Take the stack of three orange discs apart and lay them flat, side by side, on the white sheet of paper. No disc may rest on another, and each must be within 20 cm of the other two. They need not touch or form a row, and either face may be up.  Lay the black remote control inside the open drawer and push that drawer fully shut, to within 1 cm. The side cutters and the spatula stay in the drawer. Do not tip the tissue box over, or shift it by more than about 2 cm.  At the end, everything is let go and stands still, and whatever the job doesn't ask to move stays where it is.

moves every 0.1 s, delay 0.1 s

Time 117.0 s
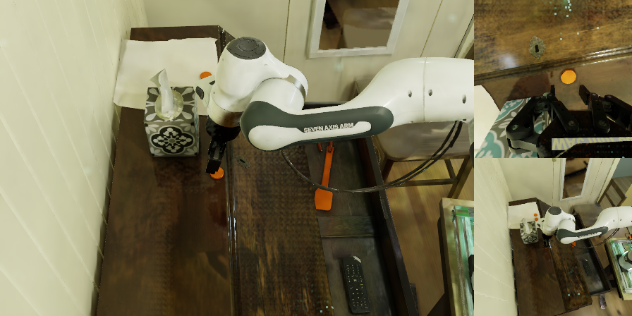C552 R482738427479598499488497401052e611665394

R510512497503503496500
R509513497503502496500
R508510498503502497500
R508509500503502498500
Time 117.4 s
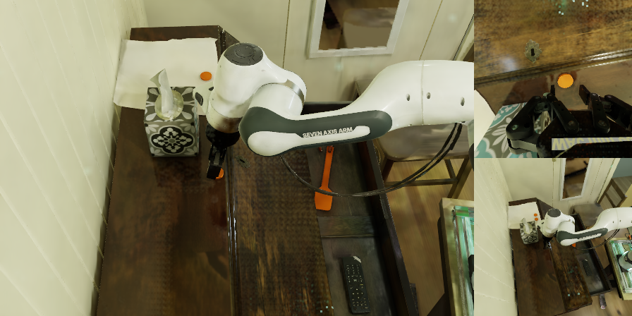C552 R482741425481598499487497401052e611665394

R508509502503502498500
R508510503503502498500
R507510503503502499500
R506508503503502499500
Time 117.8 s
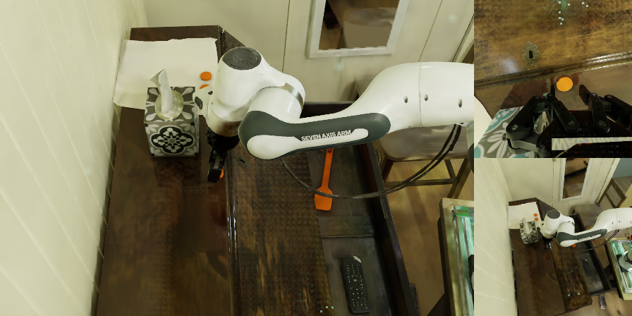C552 R483743425482598499488497401052e610666394

R505505503503502500500
R505503503503502500500
R505502503503502500500
R505502503503502500500
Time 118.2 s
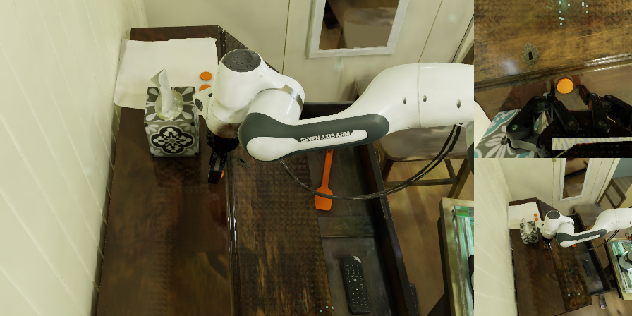C552 R483744425483598499487497401052e610666394

R505502502502502500500
R505500500
R505498499
R505497499
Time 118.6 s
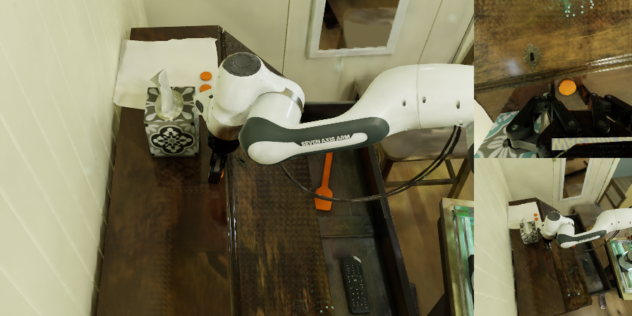C552 R483745426483598501486499401052e610666394

R504497499
R503498500
hold
hold
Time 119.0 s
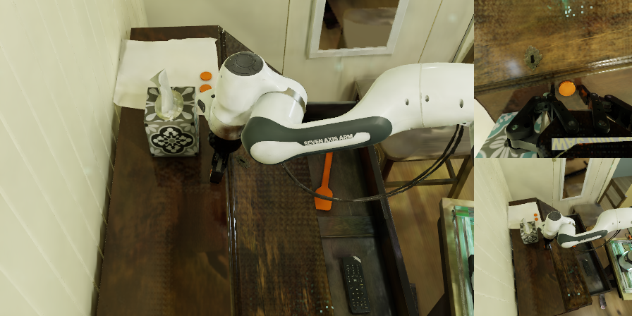C552 R484744425483598502485499401052e611665393

hold
hold
hold
R499500500500500500460
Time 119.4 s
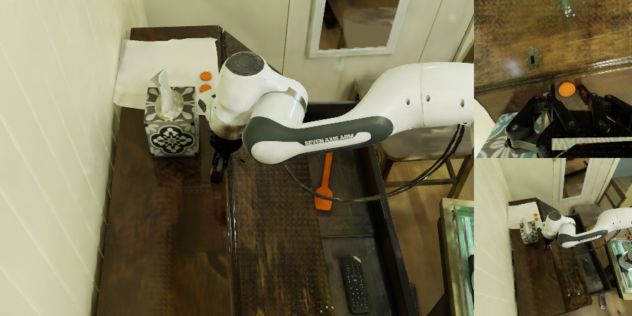C552 R484744425483598502485499401052e612665393

R499500500500500500460
R499500500500500500460
R499500500500500500462
R499500500500500500469
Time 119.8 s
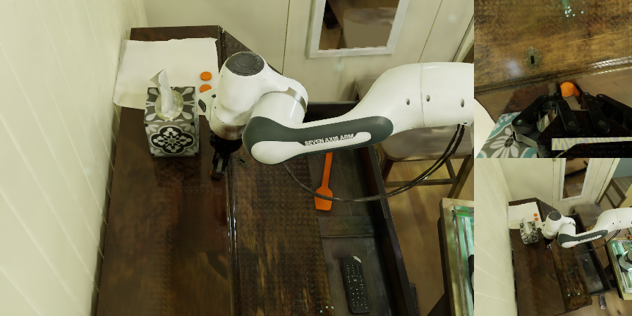C552 R484744425483598502485499401031e612665393

R499500500500500500469
R499500500500500500469
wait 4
R499491501
R499482503
R500481512
R503483519
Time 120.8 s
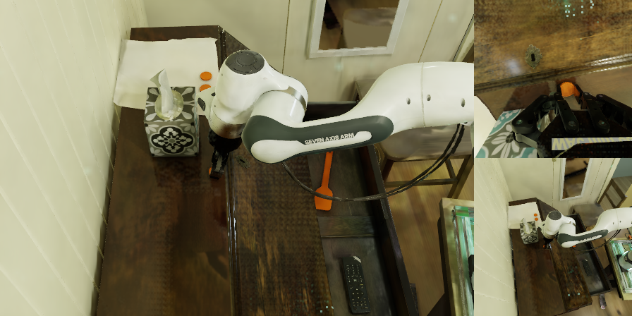C552 R484742426482598502486499401031e612665394

R506488524
R507492524
R506494521
R504496514500498498490
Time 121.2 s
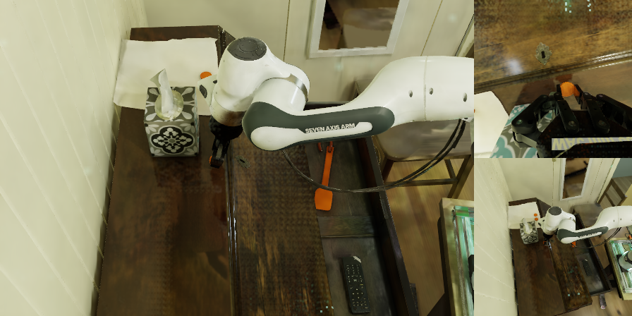C552 R484739431481598503483499401031e612664395

R503497511499497498490
R502498510499497498490
R502498511499497498490
R502499513499497498490
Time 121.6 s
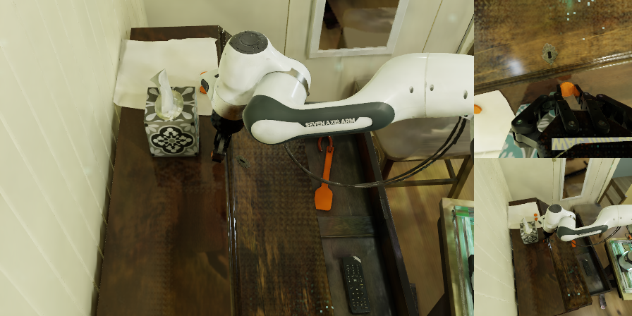C552 R485738434482598503483500401031e612664396

R501499513499497499490
R501500510
R500501507
R499501504
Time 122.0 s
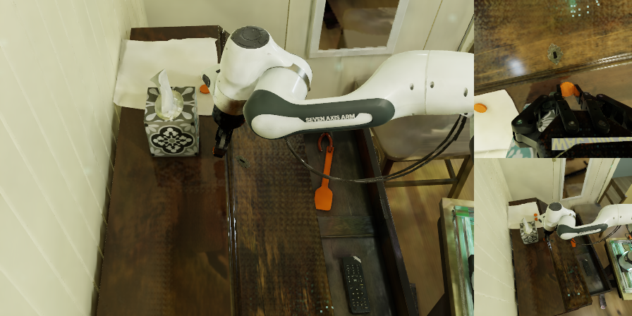C552 R486737437482598503484500401031e612664397

R499501503
R499501503
R499501503
R499502502
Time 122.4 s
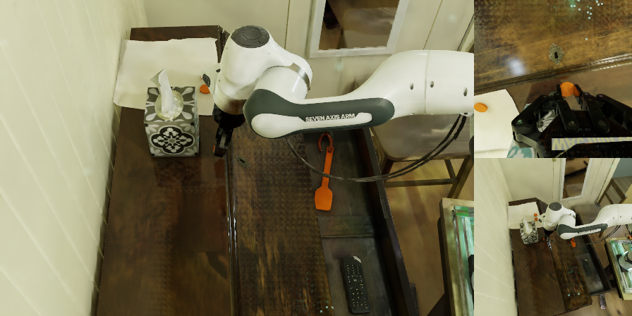C552 R486737437482598503485500401031e612665397

R498501501
R498501499
R498500499
hold
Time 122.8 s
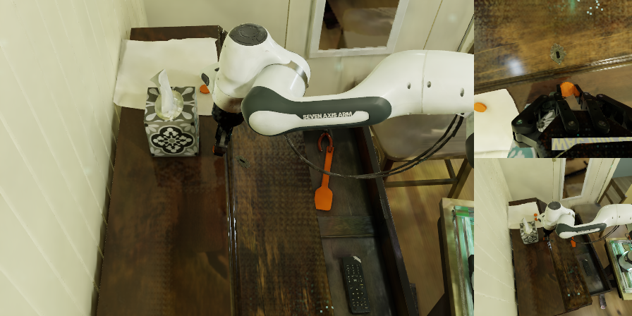C552 R486737438483598502486500401031e611665397

hold
hold
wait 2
R500500510501501502490
R499499520501500505490
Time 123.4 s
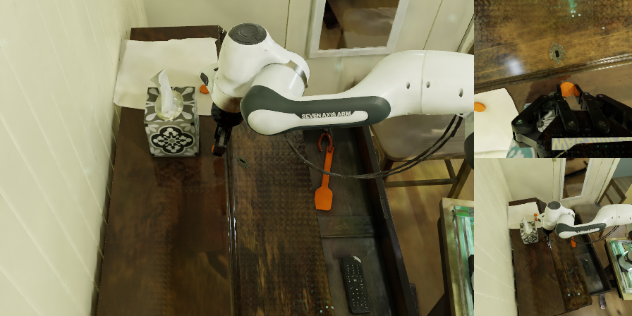C552 R485737438482598502486499401031e611666398

R498499534501500509490
R496499544502500512490
R498501547502500513490
R498501546502500513490
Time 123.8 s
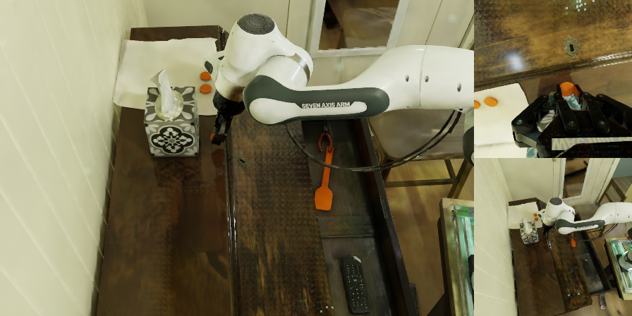C552 R484736448475597503486499401031e612666400

R497500544502499512490
R495499543502499512490
R495499529502499509490
R491500529501499507490
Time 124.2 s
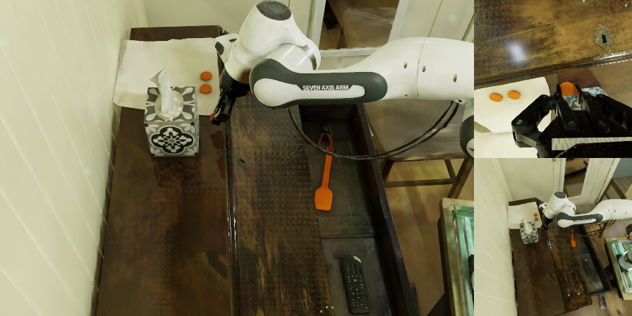C552 R484736463464593504486499401031e613666404

R487499529501499506490
R482498532501499506490
R482498530501500505490
R481503526501500504490
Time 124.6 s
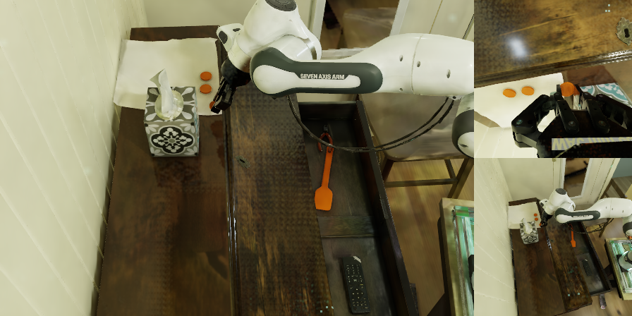C552 R482735472460592505486499401031e612669408

R482506521501500503490
R483508516
R485508513
R488506510
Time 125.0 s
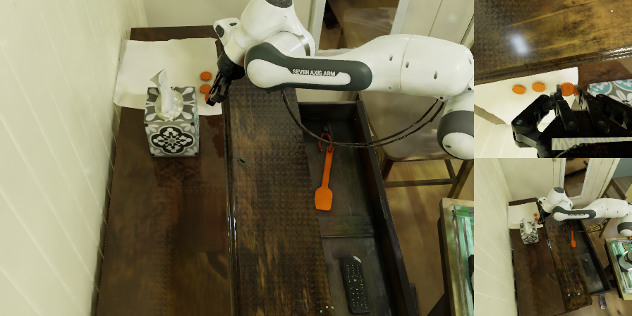C552 R479737480458591506486500401031e609674411

R490503507
R493504504
R494505501
R495507499
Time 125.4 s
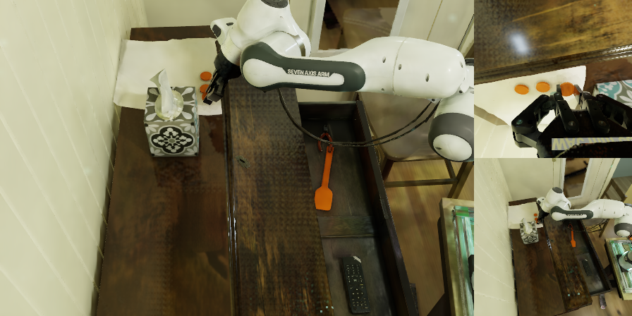C552 R477739482458591506486500401031e606677413

R496509498
R496506498
R496503499
R496501499
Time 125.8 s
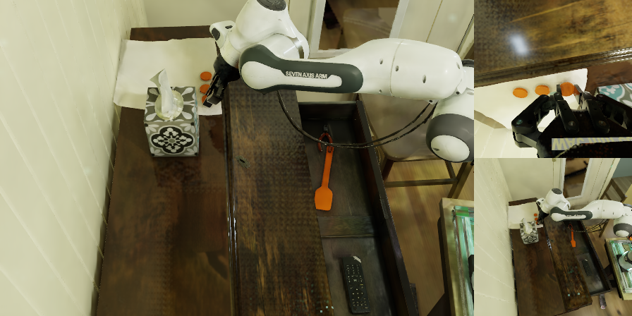C552 R477742482459591506486500401031e606678414

R496499499
R496499499
R496499499
R496499500
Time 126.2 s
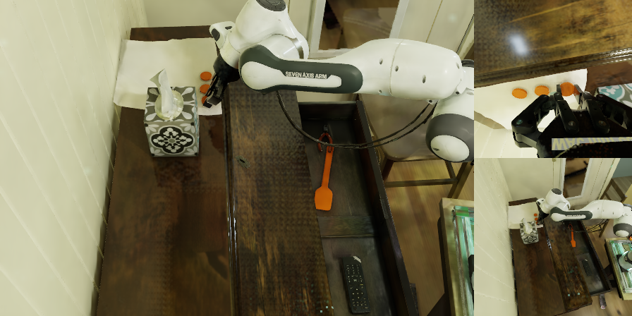C552 R477742482459591505486500401031e606678414

R497500501
R499500501
hold
hold
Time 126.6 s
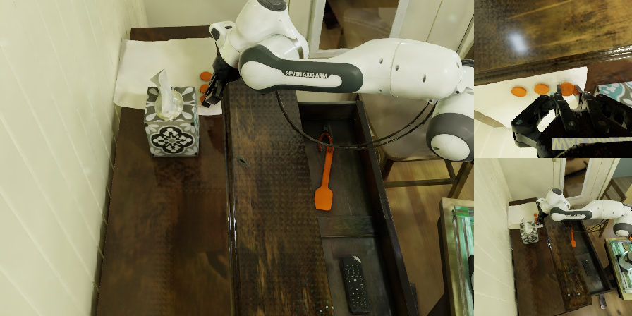C552 R476741482457590505486499401031e606678414

hold
hold
R501500500500500500514
R501500500500500500514
R501500500500500500514
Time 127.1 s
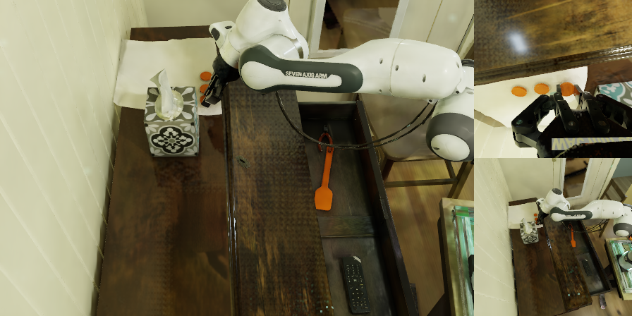C552 R476741482457590505486500401034e606678414

R501500500500500500507
R504490499
R508481498
R523480496499499499500
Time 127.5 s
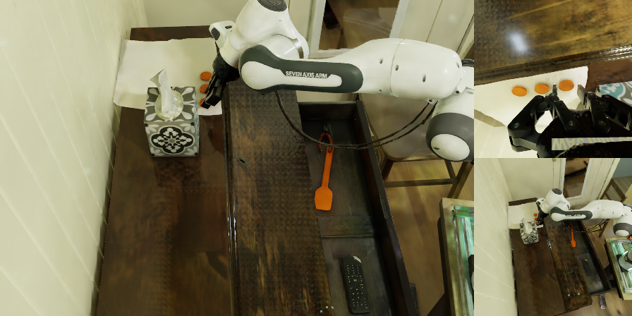C552 R476741482457590506486500401045e606678414

R538482495498498497500
R550488493498498495500
R558495490497498494494
R562501487496497494494
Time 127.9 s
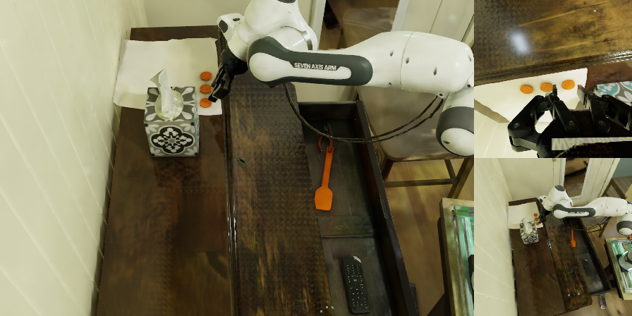C552 R482737484457590506487500401044e610673413

R565504485496497493500
R552504485496498495500
R551507485496498495500
R551510485496498495500
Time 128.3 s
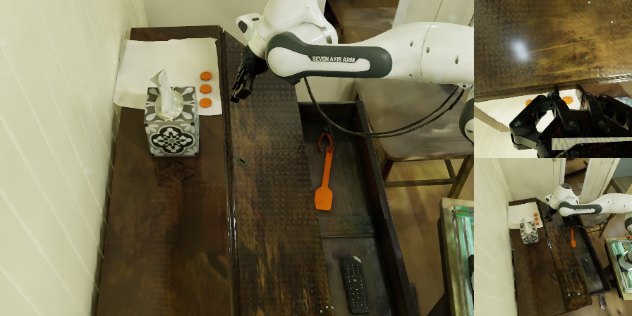C552 R496738483462592503490499401038e618665411

R555514486496498495500
R545510488497499496500
R545512489497499497493
R546515490497499497493
